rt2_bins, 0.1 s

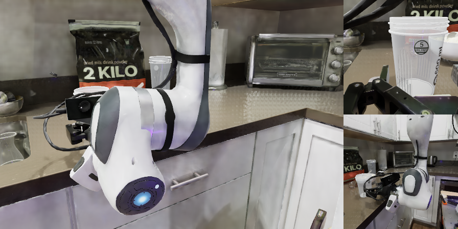R 552 152 65, 100 -8 2, -8 -100 -1, 88. Camera -47 286 268, 82 -49 -31, -51 -86 0

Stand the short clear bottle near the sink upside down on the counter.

0 133 128 128 128 128 129 1
